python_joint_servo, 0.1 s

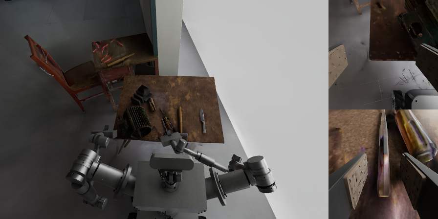R joints 127 -104 -133 -87 -15 64 56, 447 29 21, 77 28 -57, 34 -94 0, 35. L joints 93 113 -87 -137 6 95 -12, 366 446 154, 57 0 -82, 1 -100 1, 78. Camera -196 13 1288, 57 3 -82, 4 -100 -1
right.servo_j([2.220, -1.815, -2.326, -1.518, -0.259, 1.124, 0.980])
right.gripper.move(0.035)
left.servo_j([1.632, 1.964, -1.519, -2.393, 0.113, 1.658, -0.208])
left.gripper.move(0.078)

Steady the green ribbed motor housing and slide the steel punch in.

right.gripper.move(0.027)
